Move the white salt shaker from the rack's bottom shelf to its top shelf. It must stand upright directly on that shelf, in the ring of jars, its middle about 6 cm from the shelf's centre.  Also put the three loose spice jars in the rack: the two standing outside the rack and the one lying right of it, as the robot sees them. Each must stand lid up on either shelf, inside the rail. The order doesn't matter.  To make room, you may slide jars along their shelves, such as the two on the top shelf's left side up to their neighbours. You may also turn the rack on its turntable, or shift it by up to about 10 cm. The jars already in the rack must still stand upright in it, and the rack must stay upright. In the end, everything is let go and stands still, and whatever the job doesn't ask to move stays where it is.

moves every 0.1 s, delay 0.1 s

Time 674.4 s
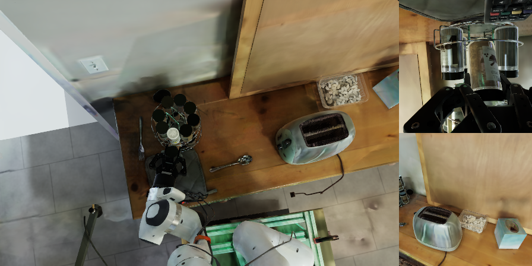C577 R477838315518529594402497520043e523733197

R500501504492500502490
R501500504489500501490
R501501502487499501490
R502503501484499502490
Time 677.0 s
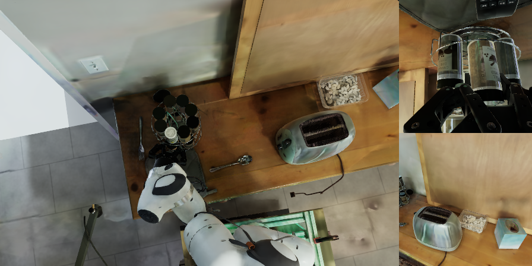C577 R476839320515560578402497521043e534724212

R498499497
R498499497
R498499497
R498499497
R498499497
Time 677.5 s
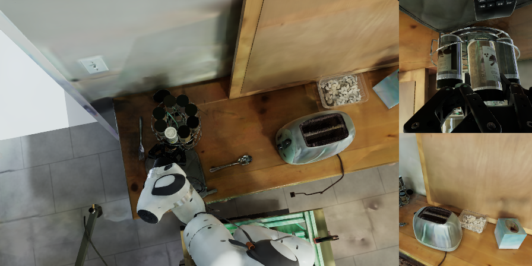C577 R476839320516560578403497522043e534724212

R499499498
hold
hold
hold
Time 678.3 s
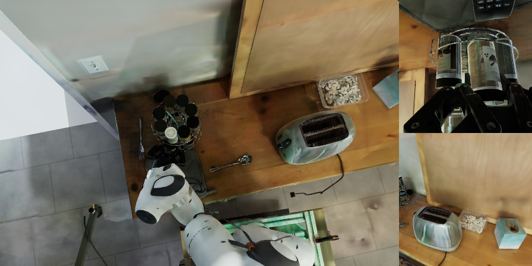C577 R476839320516561578402498522043e534724213

R499511502497503502490
R498510502497502502490
R498510503496502503490
R498511503496502503490
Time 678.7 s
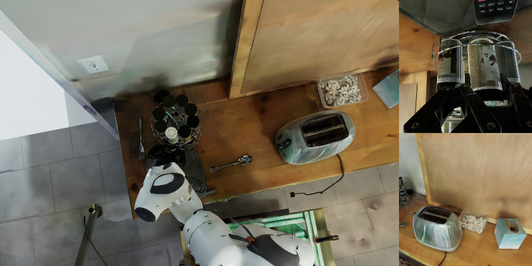C577 R476841320517563576403498524043e534723216

R498512503496502503490
R498512504495502503490
R497511504495502503490
R497510504496501503490
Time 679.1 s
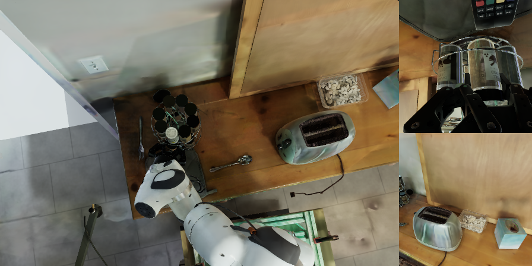C577 R476843321518566573403497526043e535722220

R497508503497500502490
R497506503
R497503502
R497502502
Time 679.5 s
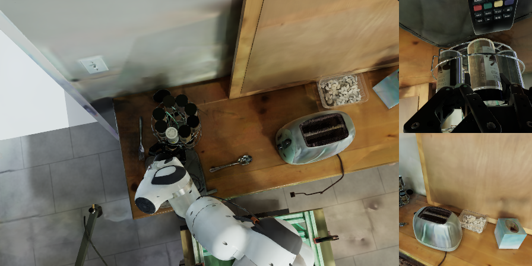C577 R476845321518569570404497527043e536722225

R498501502
R498501502
R499501502
hold
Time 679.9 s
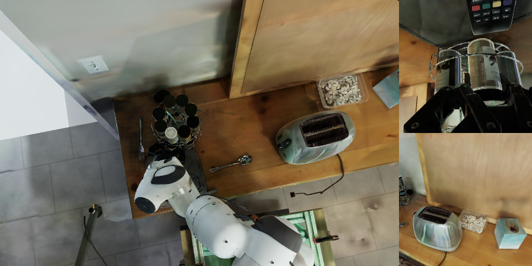C577 R476845321517569570404497526043e536722226

hold
R502501500
R502501500
R501501499
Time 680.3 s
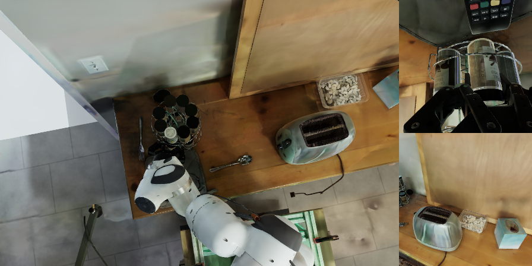C577 R475845322517569570404497526043e536722226

R501501499
R501501499499501500514
R501501499499500500508
R500497495499500500508
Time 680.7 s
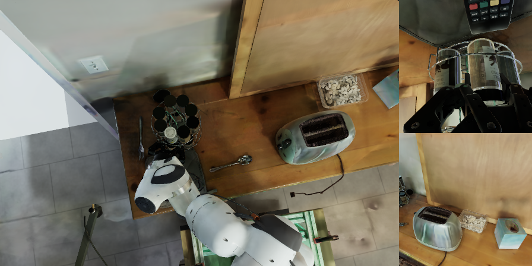C577 R475845322517569570404496526049e536722226

R500494492
R498487485
R495479480
R494469476502498499511
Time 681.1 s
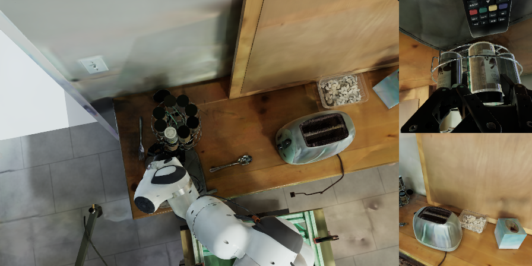C577 R475845319517571568404496529051e537722222

R493462474503498499511
R495460477504498499507
R498460481504498499500
R502470489503498499500
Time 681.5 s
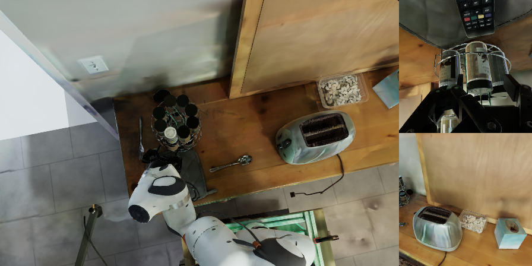C577 R472838312517571568404495528062e538723212

R505480494
R506488497
R506493498
R504495498
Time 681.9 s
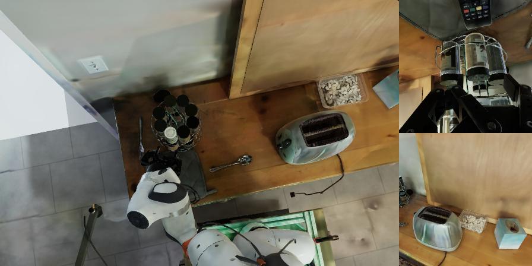C577 R472833311516569570404495528061e541724205

R503495497
R501495497
R501496498
R501497499
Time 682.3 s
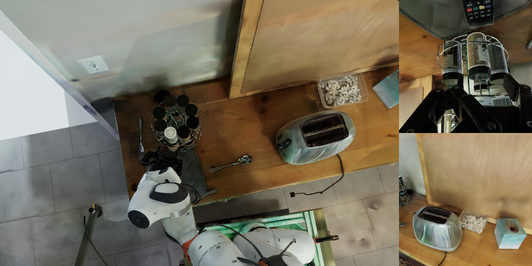C577 R473832310516570570404496527061e541724204

hold
hold
hold
R499502500
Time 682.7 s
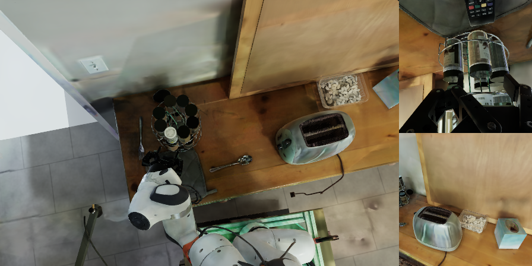C577 R473831310517569570404496527061e542724202

R498502500
R498502500
R498502500
R498502500
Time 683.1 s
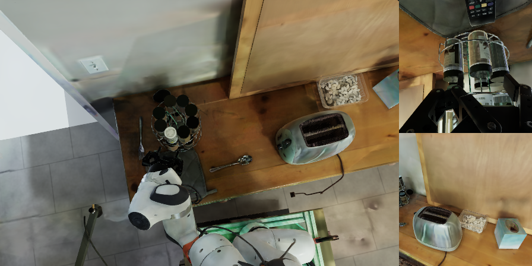C577 R473831310517569570404496527061e542724202

R498502500
R498502500
R499501500
hold
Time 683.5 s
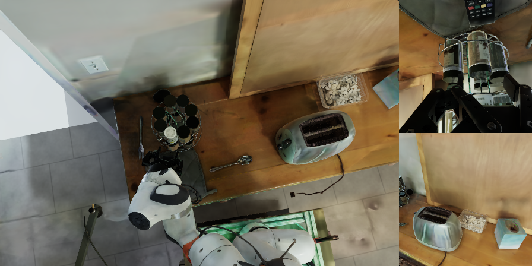C577 R473831310516569570404496527061e542724202

hold
hold
hold
hold
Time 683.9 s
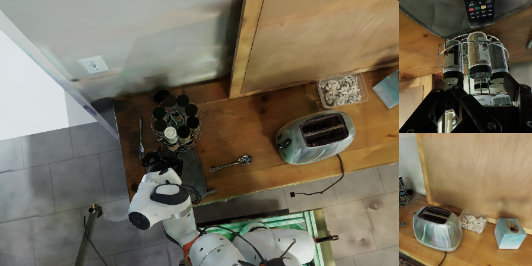C577 R473832310516570570404496526061e542724202

done
